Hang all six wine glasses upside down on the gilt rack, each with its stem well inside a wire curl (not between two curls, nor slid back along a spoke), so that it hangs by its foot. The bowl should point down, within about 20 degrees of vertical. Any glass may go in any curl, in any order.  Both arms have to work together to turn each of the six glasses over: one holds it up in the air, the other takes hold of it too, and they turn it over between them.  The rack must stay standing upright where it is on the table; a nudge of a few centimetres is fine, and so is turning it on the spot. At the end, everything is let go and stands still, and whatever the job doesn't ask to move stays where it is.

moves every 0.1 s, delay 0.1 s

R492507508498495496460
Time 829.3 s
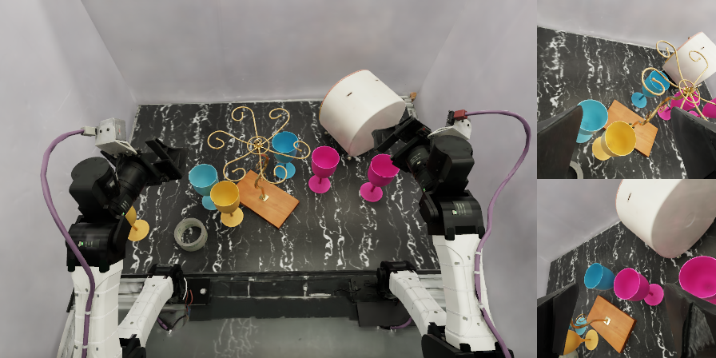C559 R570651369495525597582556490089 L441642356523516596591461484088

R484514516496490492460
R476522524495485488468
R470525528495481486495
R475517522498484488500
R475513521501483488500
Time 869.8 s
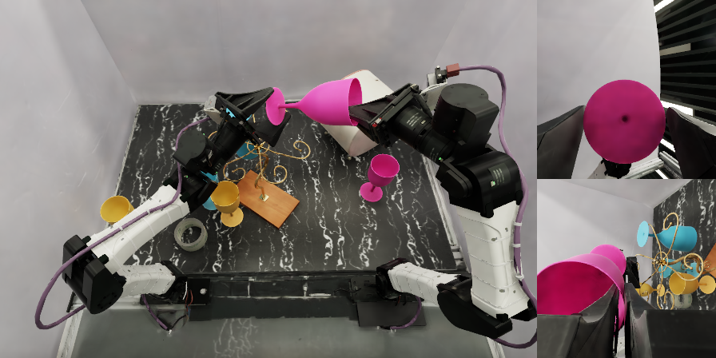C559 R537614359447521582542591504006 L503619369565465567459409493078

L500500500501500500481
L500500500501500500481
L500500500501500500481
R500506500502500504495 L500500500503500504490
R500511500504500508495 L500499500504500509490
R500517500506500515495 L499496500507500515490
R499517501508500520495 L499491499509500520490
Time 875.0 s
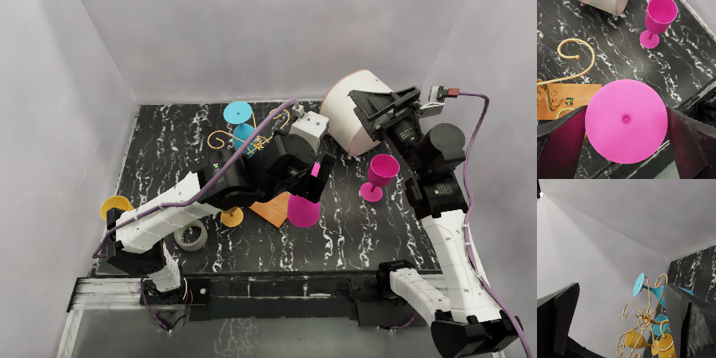C559 R545624376456483588535587534087 L518646344552553567581495441075

R500511502496498489500 L506506512508497504490
R500510502496498489500 L506507512508497504490
R500509501497498490500 L506507511507497505490
R500508502497498492500 L504505509506497504490
R500509502497498494500 L503504506504498502490
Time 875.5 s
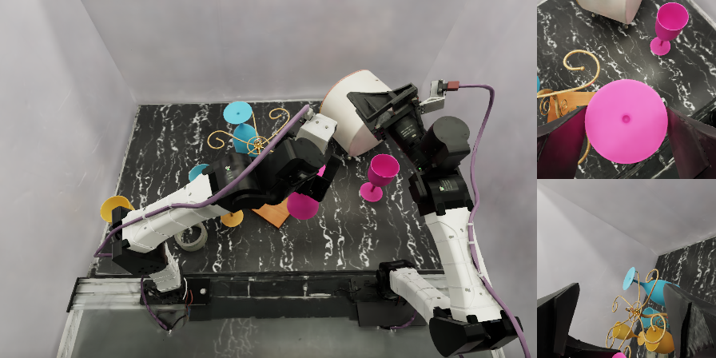C559 R545624375453488588543584534087 L520647347549550571582503442075

R500509503496499496500 L501501505503498501490
R500508503497499497500 L500500503502498500490
R500506503497499497500 L499500503
R500505503498499498500 L499500503
R500503502 L499501502
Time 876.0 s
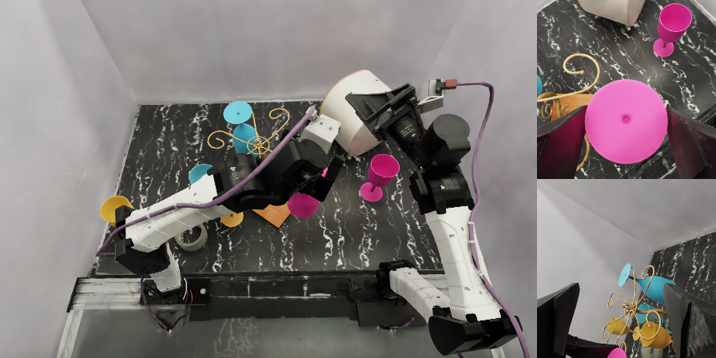C559 R545626376452491587545583533087 L521648348548549573582505443075

L499501501
hold
hold
hold
hold
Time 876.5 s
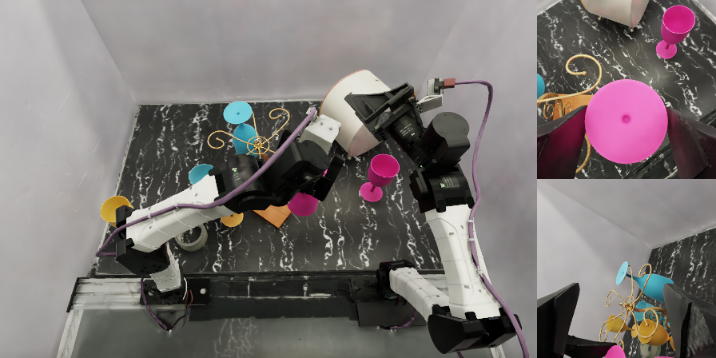C559 R545627376451493587546583532087 L521648349547549574583506444075

L493501507
L486501515
L479501521500500498490
L474495525500500496490
L474489523500501493490
L477486520500503493490
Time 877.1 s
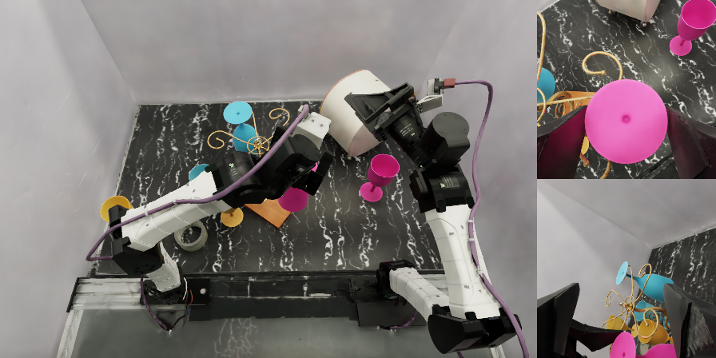C559 R545627376451493587546583532087 L515652355543551575584508447075

L480489517500504493490
L481492515500504495490
L481494509500504496490
L481492505500504496490
L480491498500505496490
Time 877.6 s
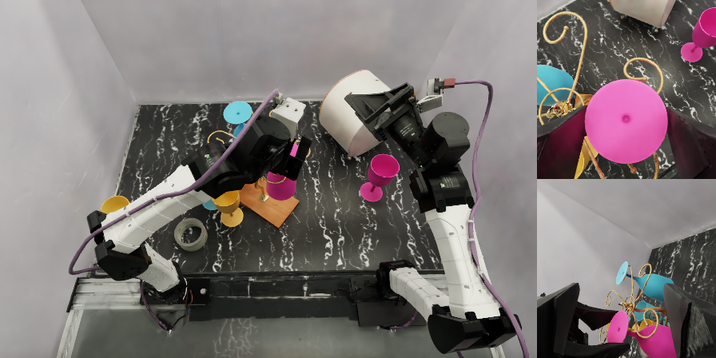C559 R545627376451493587546583532087 L506651362543549575585505448075

L479491494500504496490
L481491489500504496490
L483492486500504497490
L486494484500503497490
L488497481499503498490
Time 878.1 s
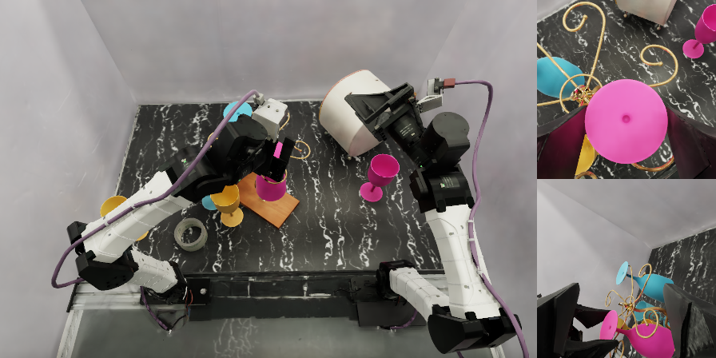C559 R545627376451493587546583532087 L498650360546548575584503446075

L492499478
L494499477
L496500477
L496502479
L499503481
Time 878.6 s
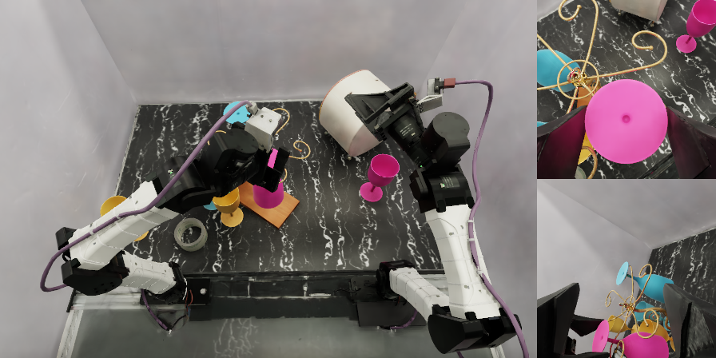C559 R545627376451492587546583533087 L497648353549546574582503443075

L502503484498498500490
L505502487498497500490
L507502491498497500490
L510501495498497500490
L512500498498497500490
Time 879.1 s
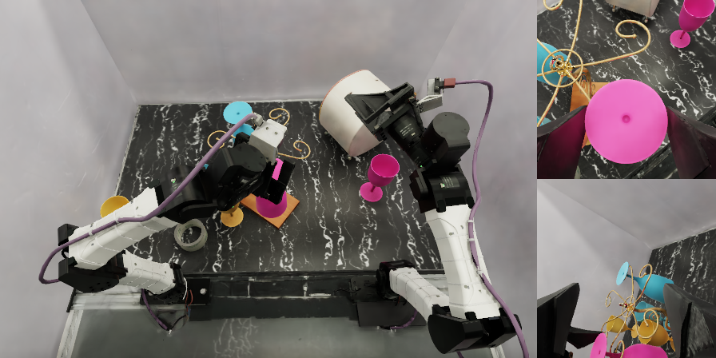C559 R545627376451492587546583533087 L499649347549547574582504443075

L512497501
L511496502
L510496505
L509496507
L508496509
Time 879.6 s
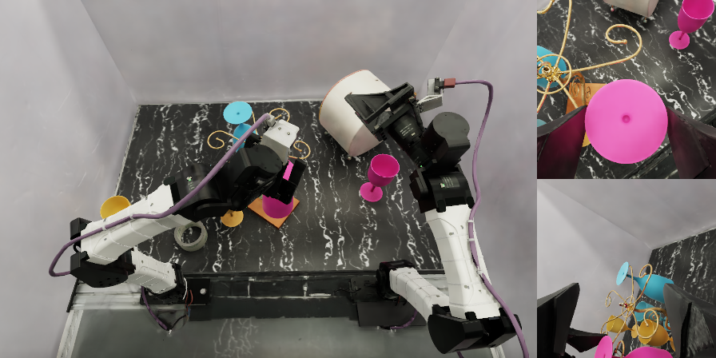C559 R545627376451492587546583533087 L504650348547548574583505444075

L507495510
L505494509
L503493510499500497490
L502493509499501497490
L502493508499502497490
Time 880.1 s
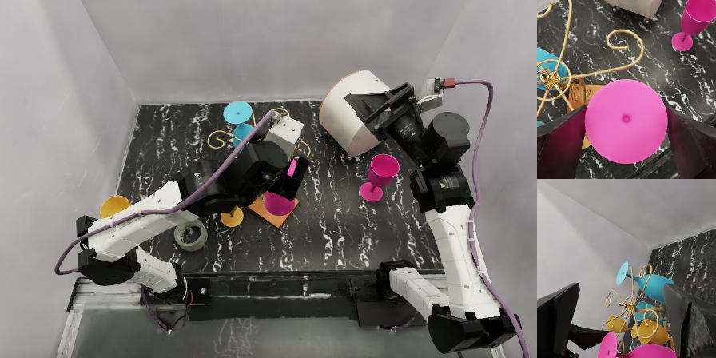C559 R545627376451492587546583533087 L505651350545548575584505446075

L501493507500502497490
L500493506500503497490
L499494505500502497490
L499495504499502497490
L499495501499502498490
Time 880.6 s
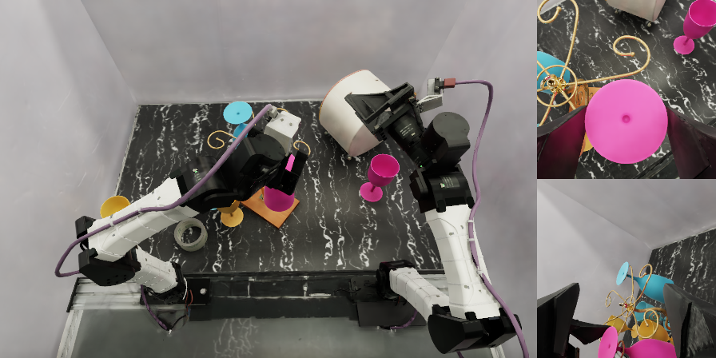C559 R545627376451492587546583533087 L504650353546548575584504446075

L500496500499503498490
L500496500499502498490
L499496500499502498490
L499495500
L499495500
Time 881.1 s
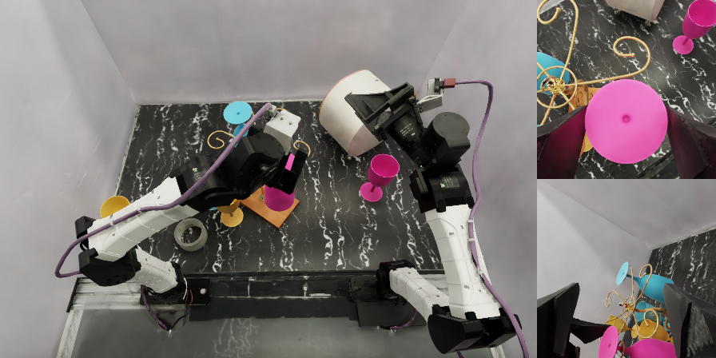C559 R545627376451492587546583533087 L504650353546548574584504446075

L499495499
L499495498
L499495499
L499495499
L500496500
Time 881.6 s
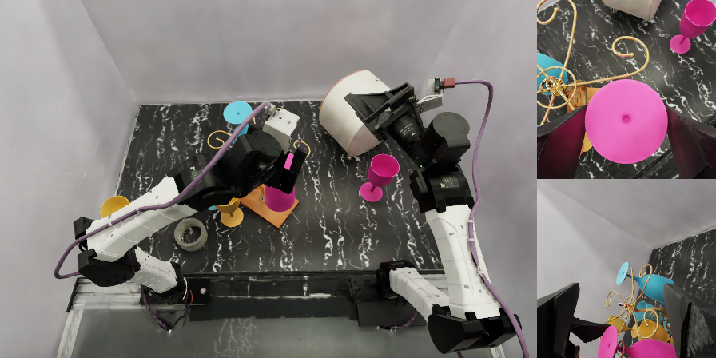C559 R545627376451492587546583533087 L504650353548548573583502444075

L500498501
hold
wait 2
L500505501
L500510500501500501490
L500515500
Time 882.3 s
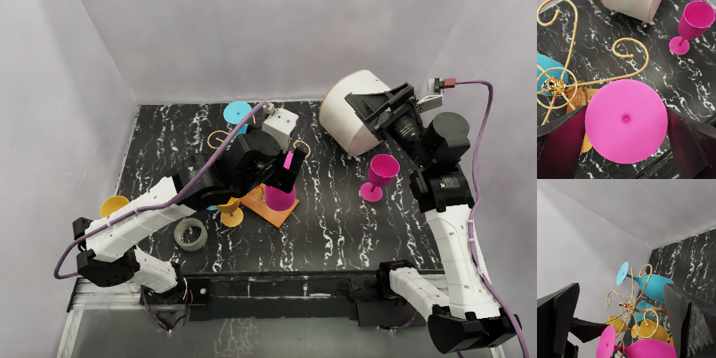C559 R545627376451492587546583533087 L504649353548548573583502444075

L499521500501500503490
L500521500501500503490
L501519501
L502514501
L501509500
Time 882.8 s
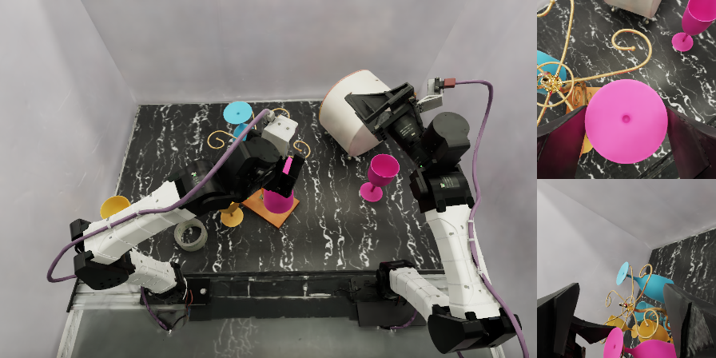C559 R545627376451492587546583533087 L504654353548548573583503444075

L501506500501499501514
L500507500500499502514
L500508499500499502513
L499508499
L499509499
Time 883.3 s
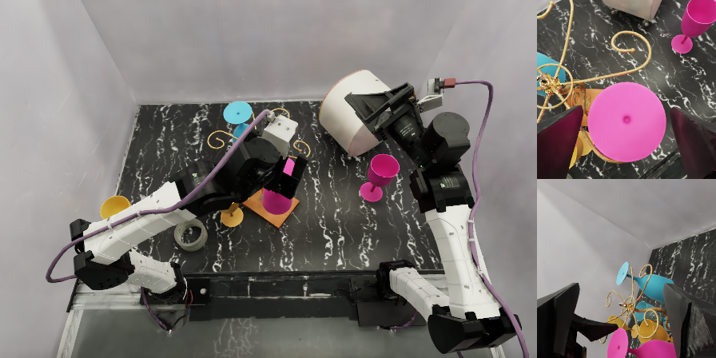C559 R545627376451492587546583533087 L504654354548547574583503444088

L499508500
L500505499
hold
hold
L497489494
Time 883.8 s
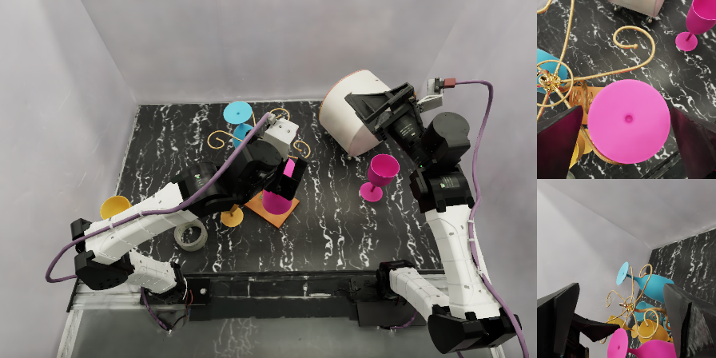C559 R545627376451492587546583533087 L504656354547548574583505445088

L492477489
L481470484498499501500
L470468482496497500500
L466480483494496502500
L458496484492495505500
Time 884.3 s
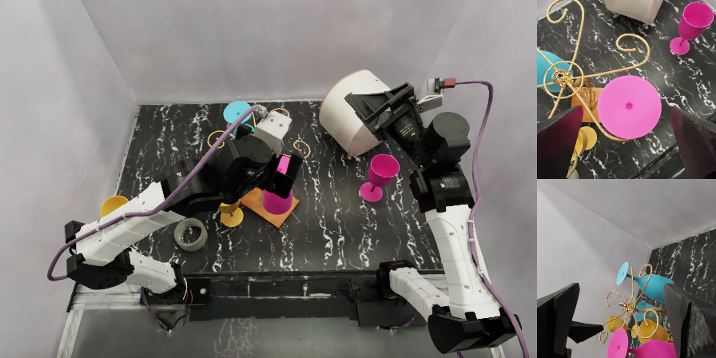C559 R545627376451492587546583533087 L500646350548546575583503445088

L452504483490495505500
L447507484490494504500
L458506487491495503500
L459510488491495502460
L461517488489495503460
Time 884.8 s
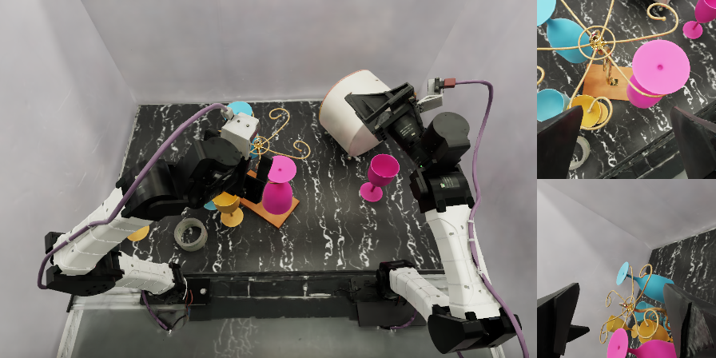C559 R545627376451492587546583533087 L484644344543552574586501449083

L458522487488495503469
L466520489489496503500
L467523490489496503500
L468527492489494503500
L463534493487493504500
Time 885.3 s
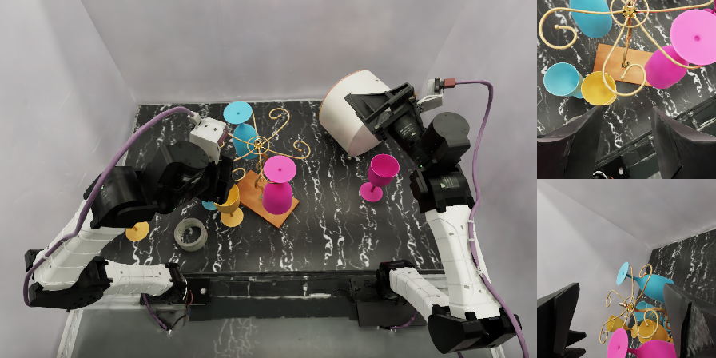C559 R545627376451492587546583533087 L470647342537557573590498456047

L472527493489495503500
L475527498489493503500
L478531504489493503500
L475540511488490505500
L482532508490493504500
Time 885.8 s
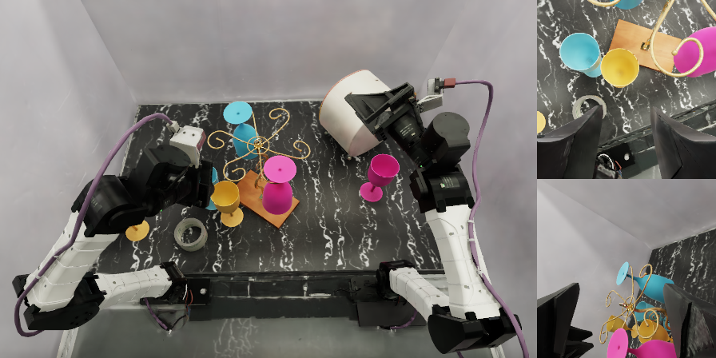C559 R545627376451492587546583533087 L457657342525565572595497469047

L487526511493495501500
L489524516494495500500
L483531523494492500500
L489524518494495500500
L492524519495497500500
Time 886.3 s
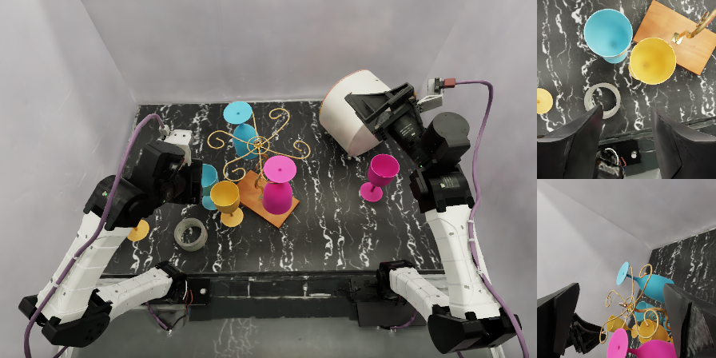C559 R545627376451492587546583533087 L447669347511572568599499485047

L492523521496497499500
L486531527495494499500
L490525521495496499500
L493524525495496499500
L496523527495496499500
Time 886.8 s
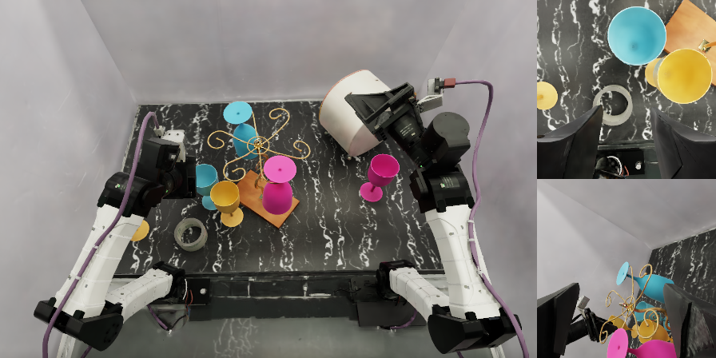C559 R545627376451492587546583533087 L440679354503576565600499496047

L492526530494494499500
L492526527494494500500
L495521524496496500500
L498516520497497499500
L499513518497497499500
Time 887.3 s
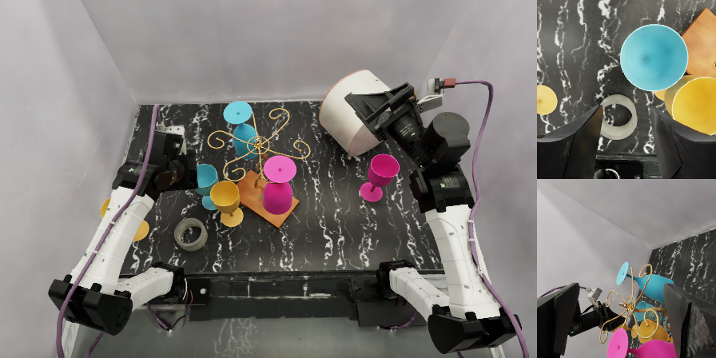C559 R545627376451492587546583533087 L437687363497579561600500505047

L498513515496497499500
L498512512496497499500
L498511511497497500500
L498510510497497500500
L497510510497496500500
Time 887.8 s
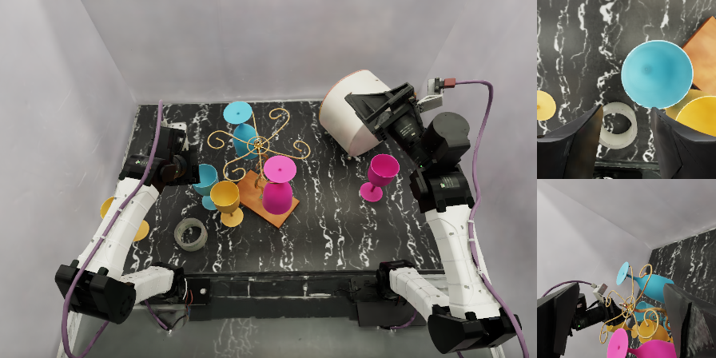C559 R545627376451492587546583533087 L436690367495580560600501507047

L497511509496496500500
L497509507497496499500
L497507504497496499500
L497504503498497499500
L498504502498497499500
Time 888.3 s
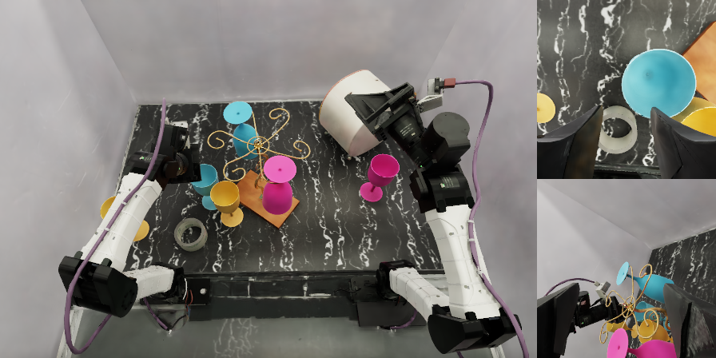C559 R545627376451492587546583533087 L436692369493581559600502508047

L498505502497497499500
L498504502498497499500
L498504501498498499500
hold
hold
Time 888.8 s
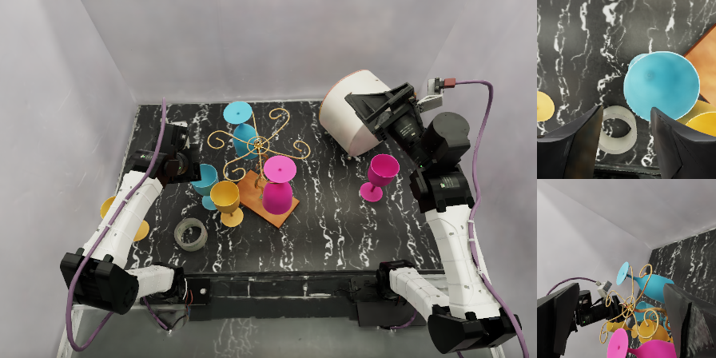C559 R545627376451492587546583533087 L435693370492582557599502511047

hold
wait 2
R492500497498499505500 L502508506500500499500
R483499494497497510500 L502517512501499499500
R473498490495495516500 L501527517
R468499490493494521500 L499535519
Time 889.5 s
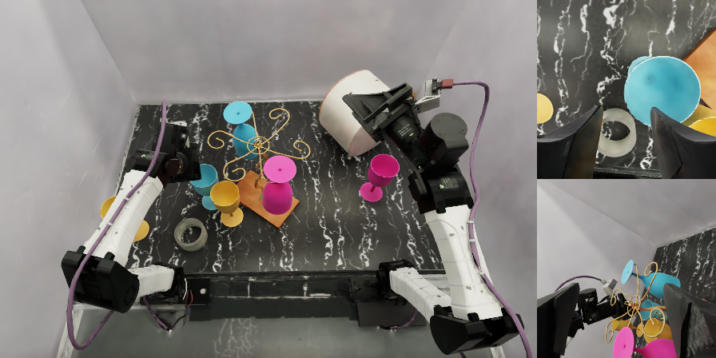C559 R542626374449491586541585533087 L435695371492582557599501512047

R468501492492495523500 L499532518501500499490
R469501495491496525500 L500525518502501499490
R470499496491497525500 L502513514503502499472
R471495496491497526500 L502506510503502499479
R472493496491497526500 L502503505502502500469
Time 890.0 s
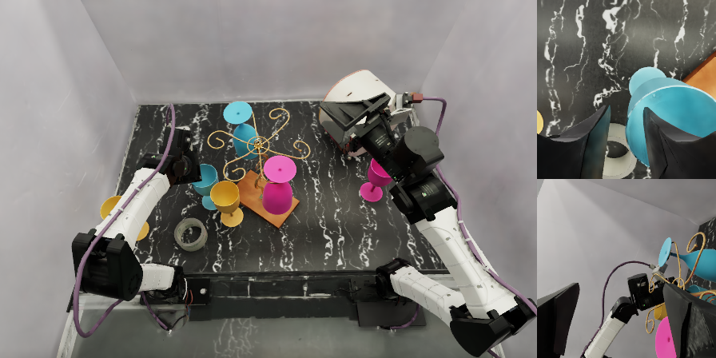C559 R527626368442486580514595527087 L434705376491582556599501515024

R471495497490497526500 L501503502501502500483
R470499498490497526500 L501504500500502500491
R469502497489497526500 L501505499
R470501497490497526500 L500489499
R470499496490497526500 L500475499
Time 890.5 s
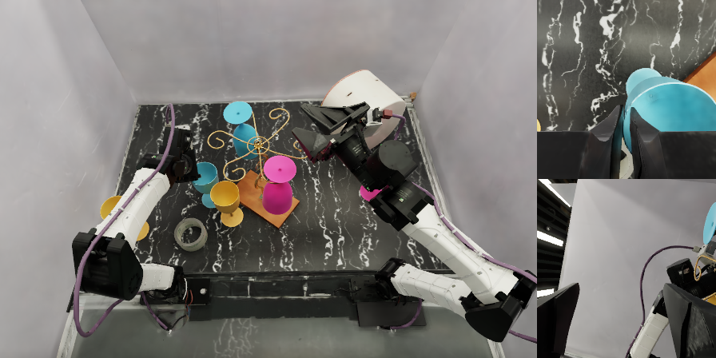C559 R513624362440478577484597516087 L434705377492581558599500514005

R474495499491498524500 L497460499502501499496
R477494501492498522500 L495447502505499497496
R480494503493499520500 L493444501507498495496
R488496503495500515500 L496459497505499496496
R488495503496499513500 L496458495507499494496
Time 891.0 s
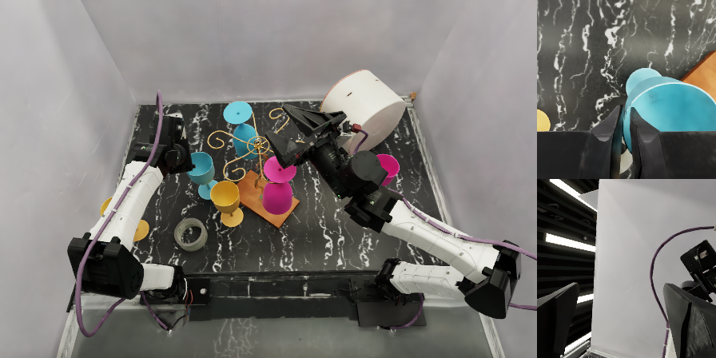C559 R501622360442471576460592505087 L432693379492579561599497516005

R489493503496499512500 L496455494509499492496
R484492503496498513500 L493445495512498490496
R485494501497498510500 L496449497512499491496
R492492500498499507500 L499448497512500491496
R500492500499500505500 L501449496512500490496
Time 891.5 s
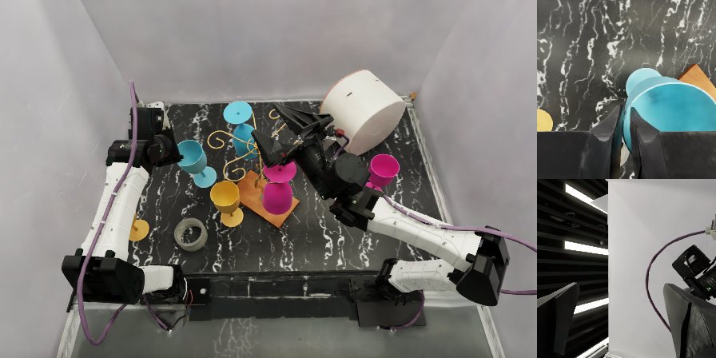C559 R496622361444468577450587500087 L429680379496574568598488518005

R502491499500500504500 L500444496512499489496
R501493499 L501452496511499491496
R500495499 L502449496512499490496
R500496499 L503449495512499490496
R499498499 L501442496513498489496
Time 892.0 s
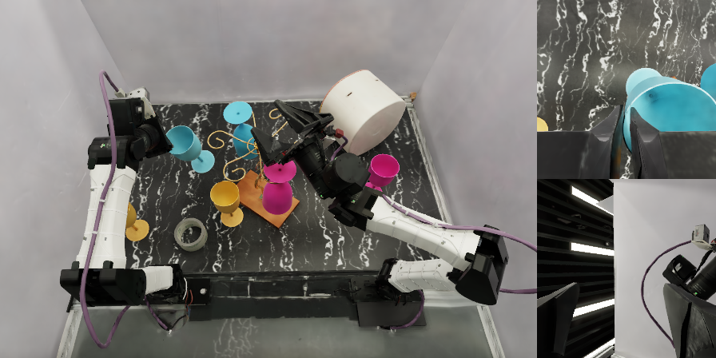C559 R496620361446467577447585499087 L427666380500566575596478519005

L502450497512498491496
R498502500 L504451497512498490496
R498502501 L505454497511499489496
R498502501 L504446496512498488496
R498502501 L504453498511499490496
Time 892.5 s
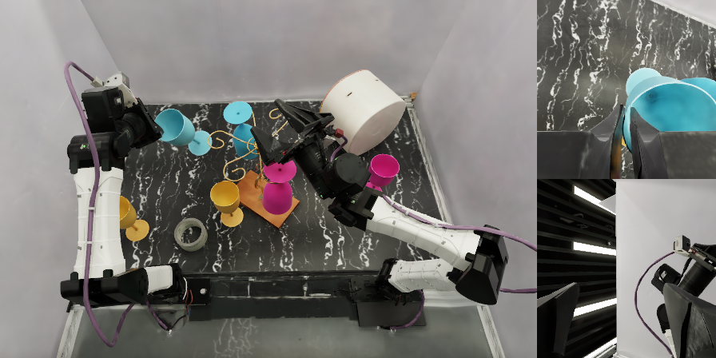C559 R496619361446466577446584500087 L426651380503555583593467519005

L508454496511500489496
L512457494510500488496
L513450492511500486496
L512456493510500489496
L518457489509502488496
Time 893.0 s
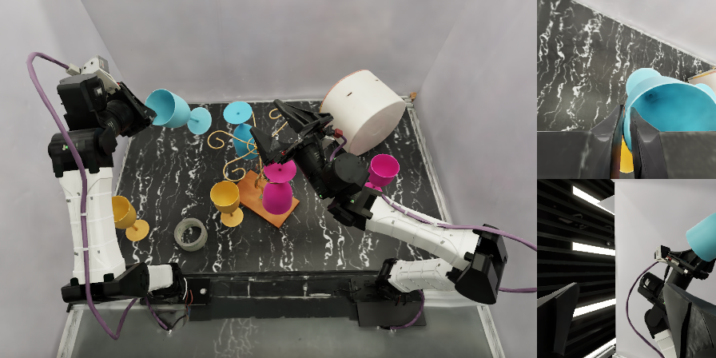C559 R496620361446466577447584499087 L427635380506544590588456516005

L523461486508504487496
L530458483508505485496
L526465485507505487496
L531467482506507487496
L533470480504508486496
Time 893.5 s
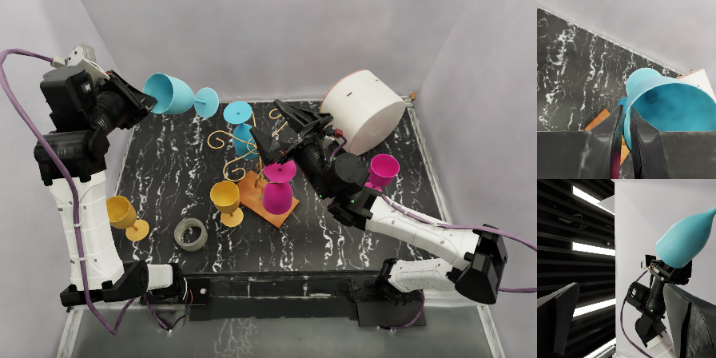C559 R496620361446466577447584499087 L433623376512534593583444510005

L540468476504509485496
L533472479504508488496
L532474477503508488496
L530476477502507488496
L533476475502508488496
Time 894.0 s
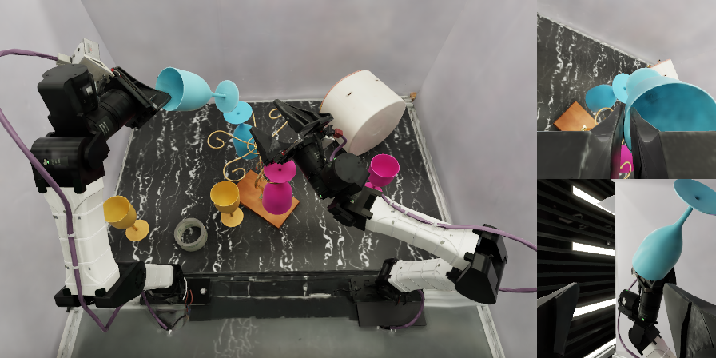C559 R496620361446466577447584499087 L444615371525529592576435500005

L530477476502507489497
L521480480502505490496
L515482483502503491496
L512484486502502492496
L511484486502502493496
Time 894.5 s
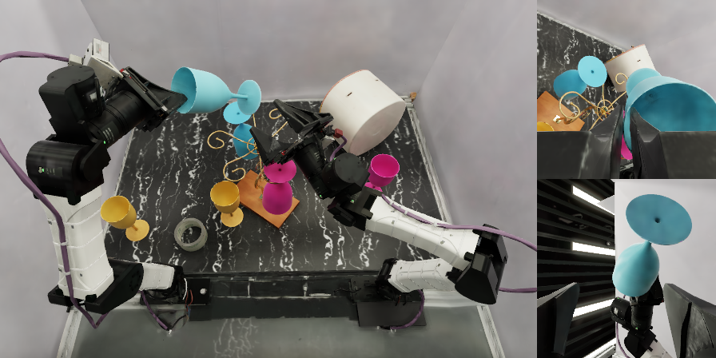C559 R496620361446466577447584499087 L455610365537526589568427493005

L509483486503502494496
L507483487503501495496
L507485488503501495496
L507487489503501495496
L506488490502501495497
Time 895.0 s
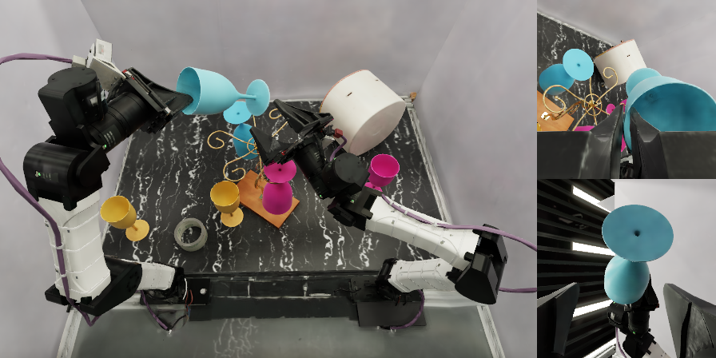C559 R496620361446466577446584499087 L459608362541524588565425490005

L504488491503501496497
L502488492503500496497
L500488493503500497497
L500488493503500497496
L500488493503500497497
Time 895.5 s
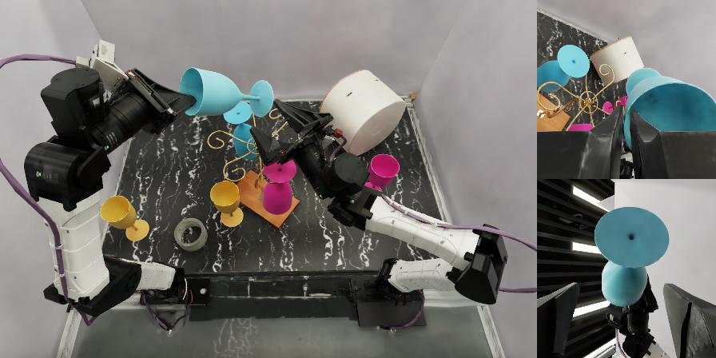C559 R496620361446466577446584499087 L460608361542524588564424490005

L500489493503500497497
L500491495503500498497
L500494496
L500495497
L499495497
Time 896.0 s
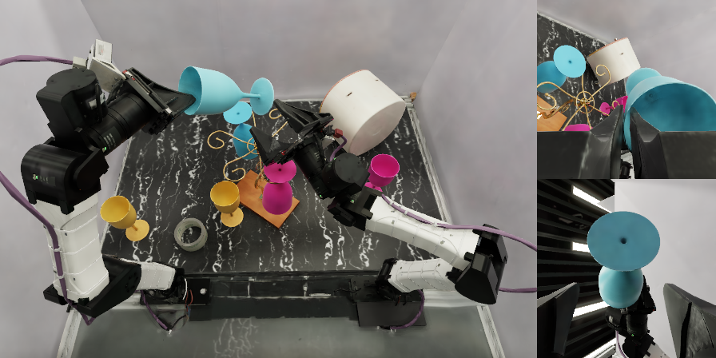C559 R496620361446466577446584499087 L460606360543522588563423489005

L499495497
L499495498
L500496499
L500498500
hold
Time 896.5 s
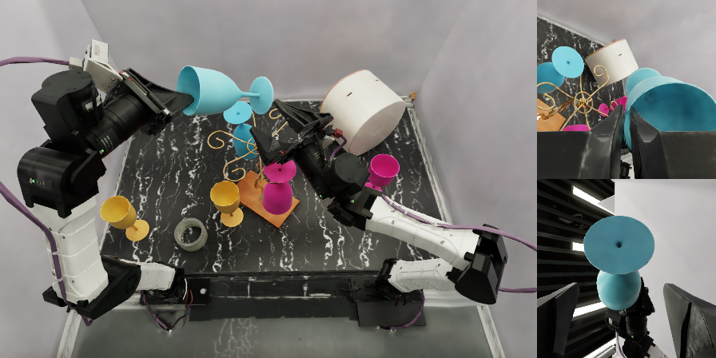C559 R496620361446466577446584499087 L460605359543520588562423488005

L500501502
L500501502
L500502502
L501503502
L501503502
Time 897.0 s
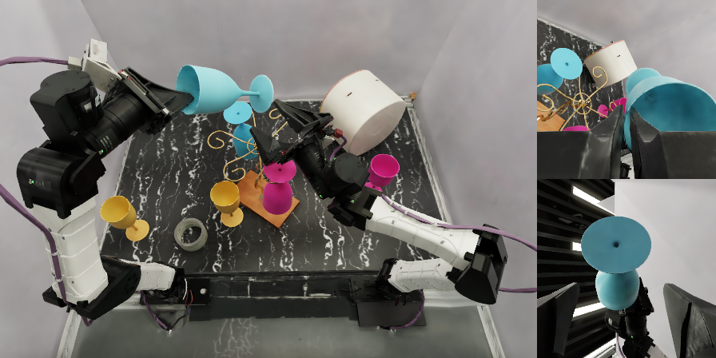C559 R496620361446466577446584499088 L460604359543519588562423487005

L501503502
L500503502
L500502501
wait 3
R499494510500500501500
R498489519499500502500
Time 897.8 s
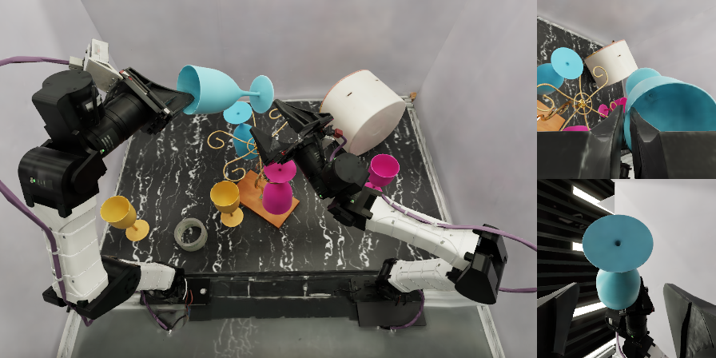C559 R496620361446466577446584499088 L460605359543520588562423487005

R498489519
R497494520
R494500517
R493500517498498499500
R493502517
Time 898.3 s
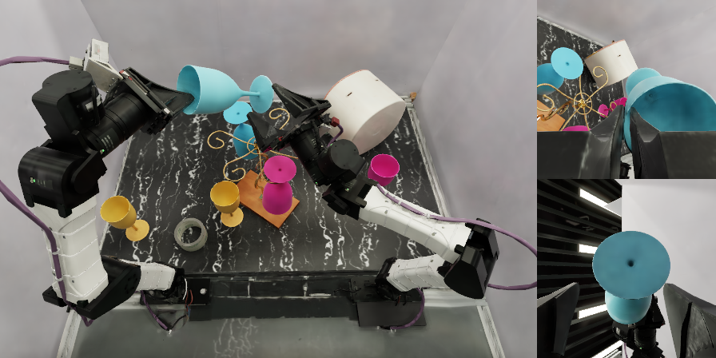C559 R494615368447464577443582500088 L460605359543520588562423487005

R495503512
R496502509
R497502509
R497501510
R497502512
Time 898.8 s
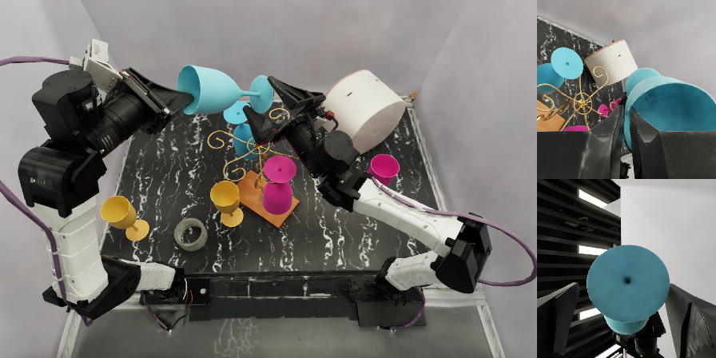C559 R492614371447465577443582498088 L460605359543520588562423487005

R496503512
R497504509
R499504506
R500504504
R501503503
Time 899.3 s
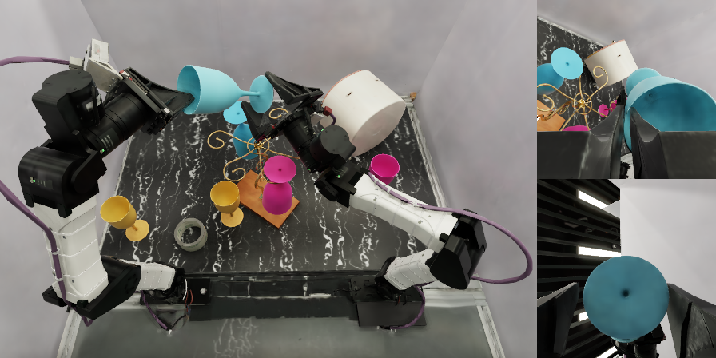C559 R491614374446465577443582498088 L460605359543520588562423487005

R501503503
R501503503
R501503503
R500502502
hold
hold
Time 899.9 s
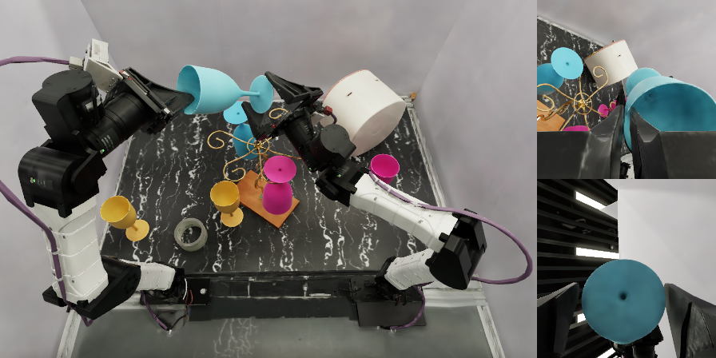C559 R491615375446466577444583497088 L460605359543520588562423487005

hold
hold
R500499500501500500467
R500499500501500500467
R501499500500500500476
